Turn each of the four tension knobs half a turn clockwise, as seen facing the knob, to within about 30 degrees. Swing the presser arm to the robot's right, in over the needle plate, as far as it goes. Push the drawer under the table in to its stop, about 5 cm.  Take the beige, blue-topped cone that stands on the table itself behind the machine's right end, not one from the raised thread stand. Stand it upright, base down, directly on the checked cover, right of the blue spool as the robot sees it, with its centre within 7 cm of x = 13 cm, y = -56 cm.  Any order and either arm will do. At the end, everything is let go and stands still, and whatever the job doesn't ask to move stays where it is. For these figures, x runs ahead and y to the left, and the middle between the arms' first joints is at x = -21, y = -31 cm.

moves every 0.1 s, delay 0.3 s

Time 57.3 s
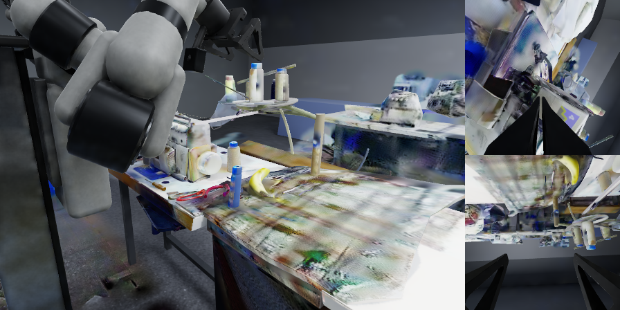C517 R508501416558562553435497576089e467521331 L418558536528559576497422562000e349462487

L494508510496497497500
L495508510495498497500
L497506514496498496500
L497506514496499496500
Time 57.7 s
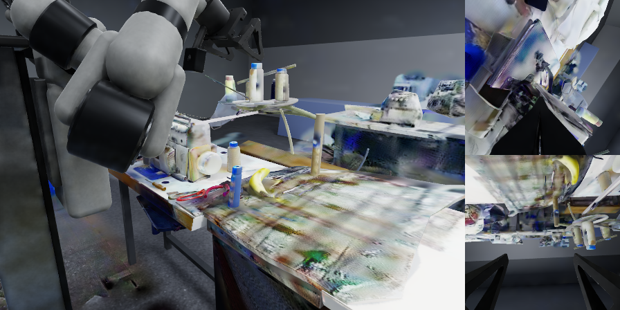C517 R508501416558562553435497576089e467521331 L415561540528562573492426566000e349462487

L497507513496499496500
L497507513496499496500
L498506513496499496500
L498506513495499497500
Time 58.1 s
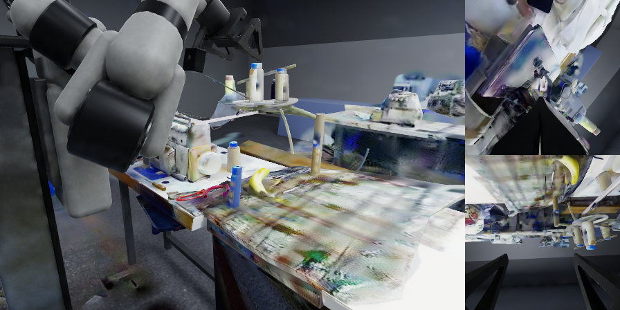C517 R508501416558562553435497576089e467521331 L414564546530564570487430570000e349463488

L499506511496499497500
L501506511496501496500
L504507510495503495500
L503505514496503495500
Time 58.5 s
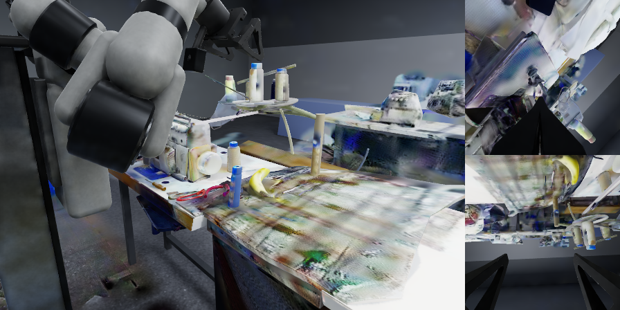C517 R508501416558562553435497576089e467521331 L412565552532566568482433572000e350464490

L503505513496503495500
L504506511496503496500
L504506510496503496500
L504505507497502497500
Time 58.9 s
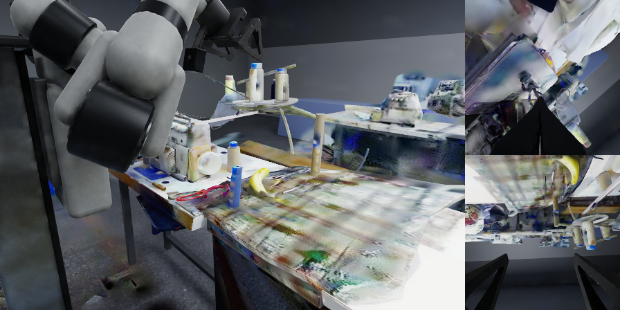C517 R508501416558562553435497576089e467521331 L413567557538567563480439577000e352465492

L503505506497503497500
L505506506496504495500
L504506507497504495500
L504507504497504496500
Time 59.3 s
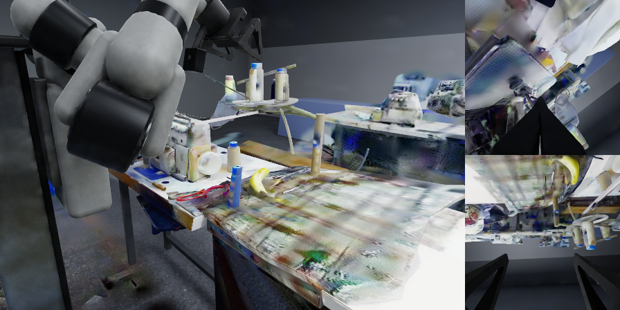C517 R508501416558562553435497576089e467521331 L414568561543568559480443580000e354466494

L505506503497504497500
L505504504497504497500
L504504504497503497500
L503505503498503497500e511503506
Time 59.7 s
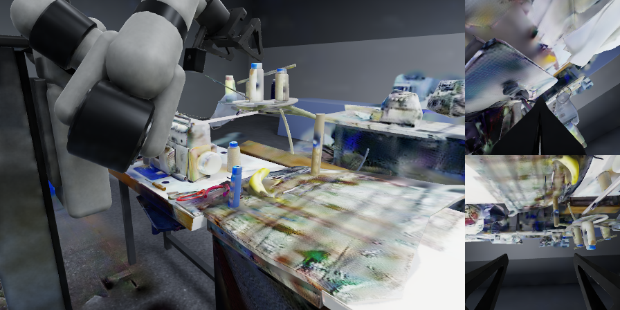C517 R508501416558562553435497576089e467521331 L415570564550567555480447583000e356468496

L503504500e510501504
L504504499498503499500
L509499503499503497500
L507500504498503496500
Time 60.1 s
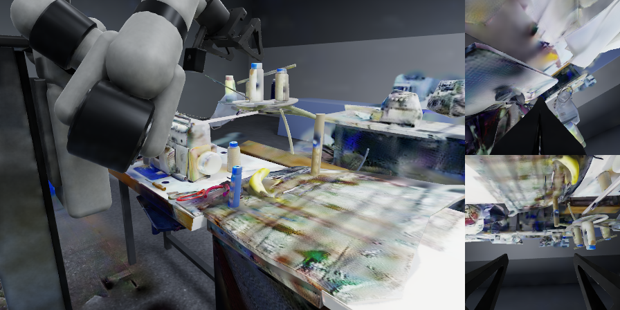C517 R508501416558562553435497576089e467521331 L414573564553568551482450585000e358470498

L505504502497503496500
L502507501497503497500
L504506501498504497500
L505504501498504497500
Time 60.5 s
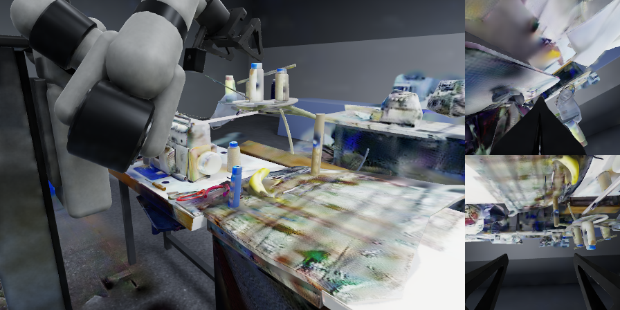C517 R508501416558562553435497576089e467521331 L416571566558566548483452586000e360471500

L504505501497504497500
L504505501497504497500
L503504500498502498500
L503503499
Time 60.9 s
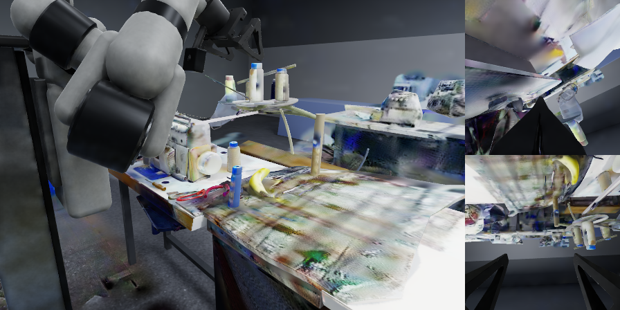C517 R508501416558562553435497576089e467521331 L417573567563565543486455588000e362474501

L504501498e507500502
L504500499e507499501
L503501498
L505496502
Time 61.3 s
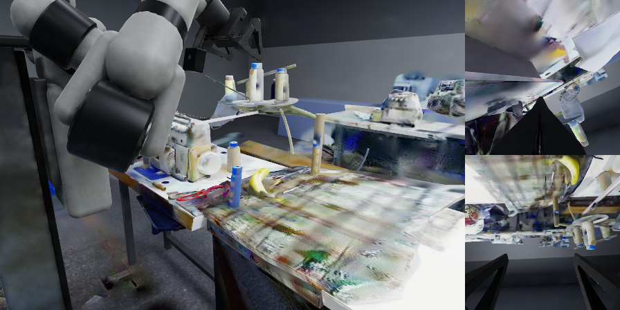C517 R508501416558562553435497576089e467521331 L417574568564565542486457589000e363475502

hold
hold
hold
hold
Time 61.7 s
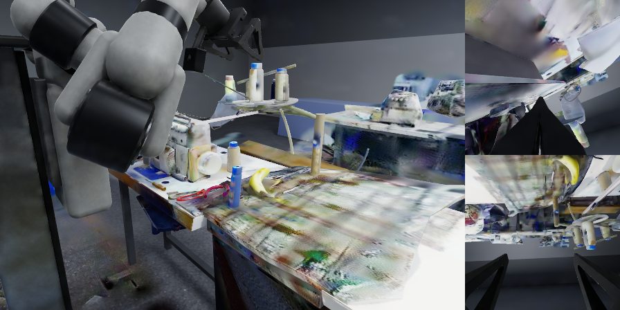C517 R508501416558562553435497576089e467521331 L418575567564565541487457589000e364475503

L499501494
L498500488
L499500487
L499499488
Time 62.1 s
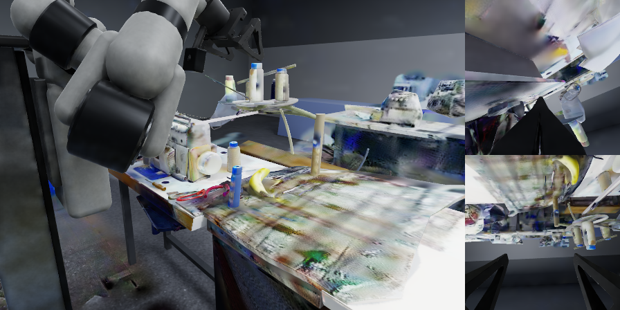C517 R508501416558562553435497576089e467521331 L418575567564565541487457589000e364475503

L498500488500499499500
L499500488
L499501488499500498500
L500500488499500497500
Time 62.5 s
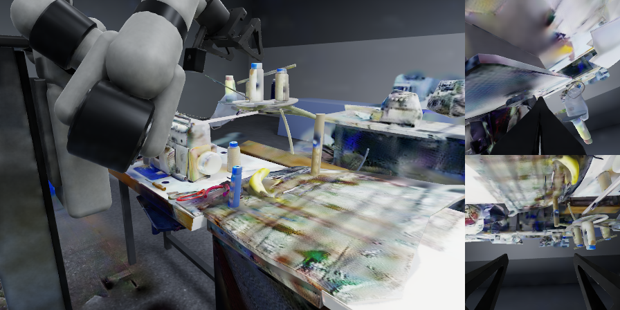C517 R508501416558562553435497576089e467521331 L419574561566564540487458590000e363474501

L500500488499500496500
L500502488499500497500
L500502489499500497500
L501502488
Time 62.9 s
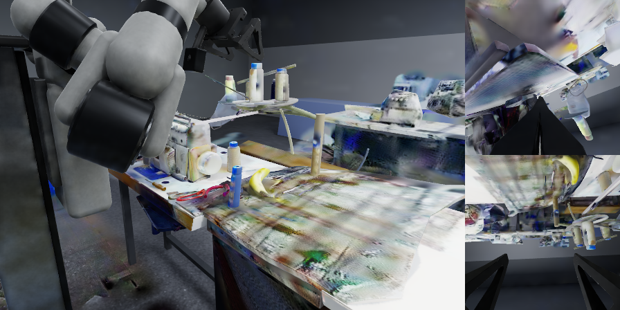C517 R508501416558562553435497576089e467521331 L419574557568562538486460590000e361473500

L500502490499499498500
L500502490498500498500
L501501492
L500503491498500499500
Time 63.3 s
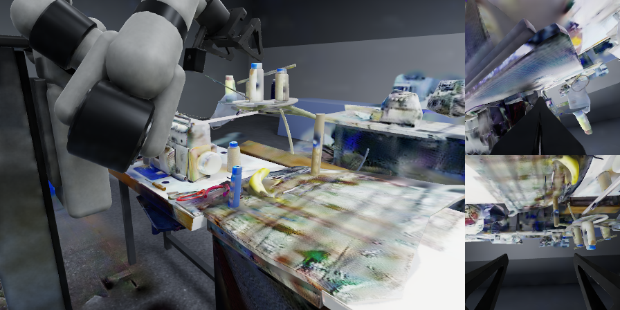C517 R508501416558562553435497576089e467521331 L421573554571560538485461591000e360473500

L500503491498499498500
L499502493
L499503494
L499502494499500499500
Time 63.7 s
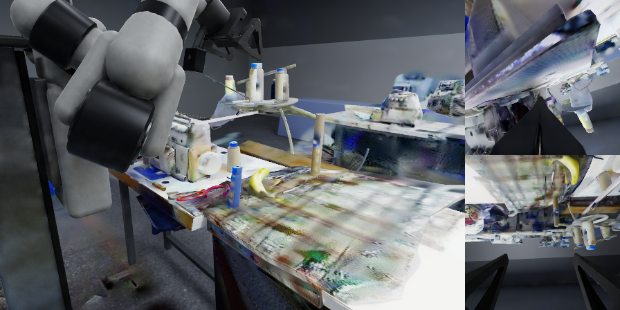C517 R508501416558562553435497576089e467521331 L422573552573559536484463591000e360473500

L500502494
L500503493
L500503492499499499500
L500503493
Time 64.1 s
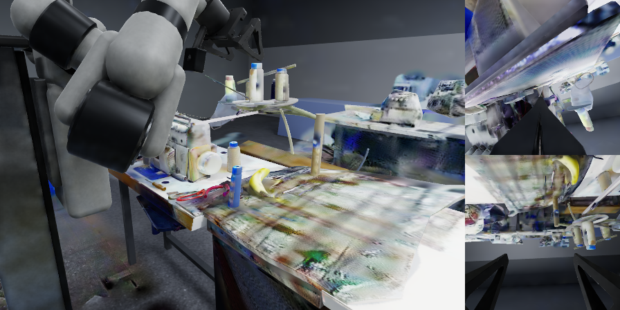C517 R508501416558562553435497576089e467521331 L422573551573558536484464592000e360473500

L500502494499500499500
L501503493498500499500
L502503491
L502503491498500498500e495503499
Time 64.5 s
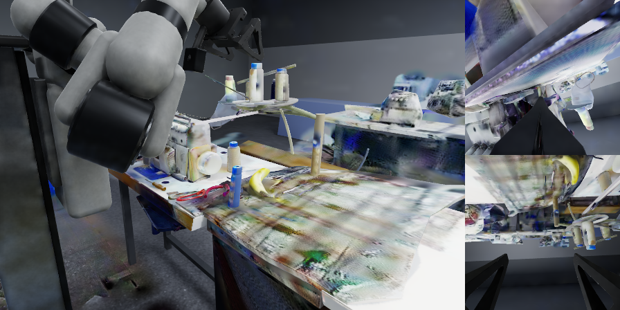C517 R508501416558562553435497576089e467521331 L423573550574557536483464592000e359473500

L502503491e495503499
L500505491
L500504493
L501505491
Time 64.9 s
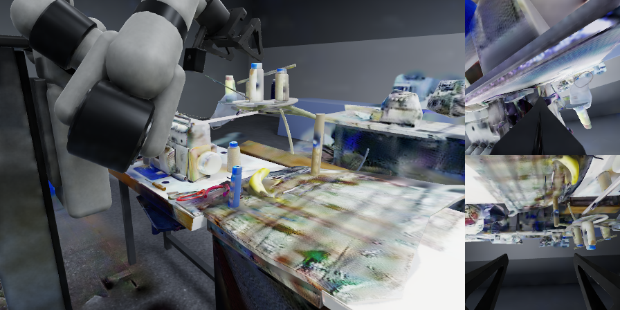C517 R508501416558562553435497576089e467521331 L423573549575555537480465592000e359473499

L500505492
L501503493
L501503494
L501503494
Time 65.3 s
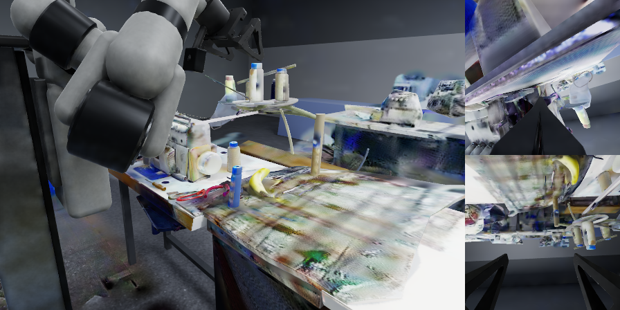C517 R508501416558562553435497576089e467521331 L423573549575555537480465592000e358473499

L496500494
L490498494
L487496495
L485494498
L487491505500498500500
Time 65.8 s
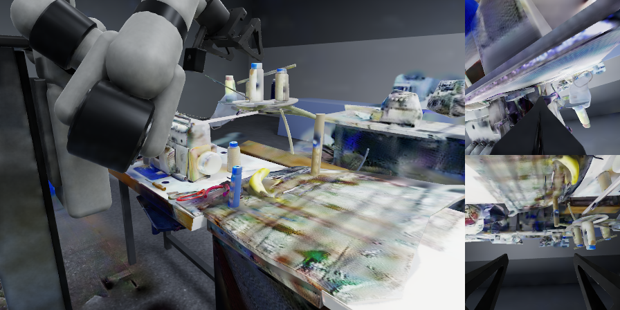C517 R508501416558562553435497576089e467521331 L422572548575555536481466592000e357473499

L481485503
L475479500499497499500
L469477500499495499540
L470476500499495499540
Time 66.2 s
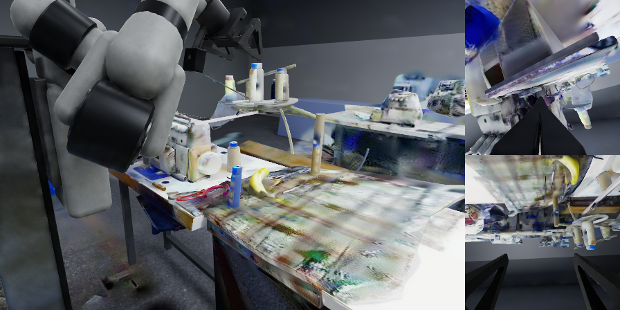C517 R508501416558562553435497576089e467521331 L417571545575557533483469593000e353471495

L482484502500496500529
L492492506502497500509
L499497505
L499498504
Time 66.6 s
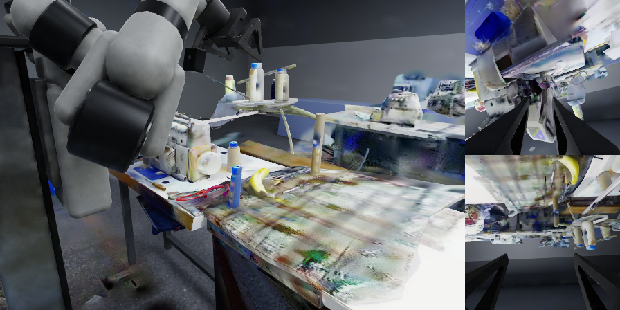C517 R508501416558562553435497576089e467521331 L406564543574558535479471593039e347467489

L499498504
L499498504
L499498504
L499498503
L499499502
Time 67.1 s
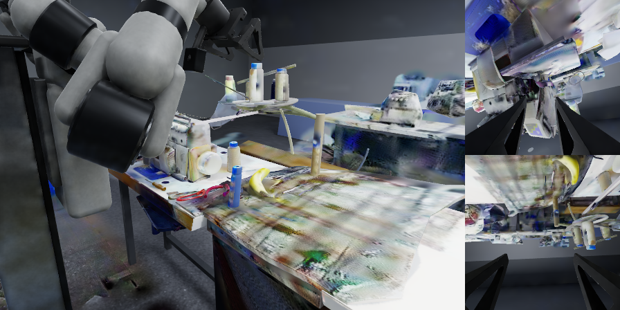C517 R508501416558562553435497576089e467521331 L406564543574558535479471593039e346466488

L499499502
hold
hold
R499504503503500508495
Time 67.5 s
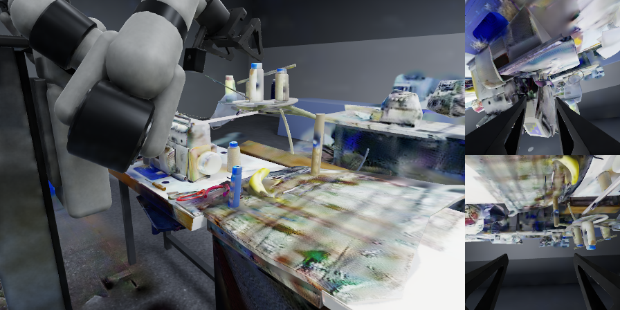C517 R508501416558562553435497576089e467521330 L406563544574557535478471593039e345466487

R499508506506500515495
R500512507506501519490
R498513509506500519493
R498516510506500520490
R498517510505501520494
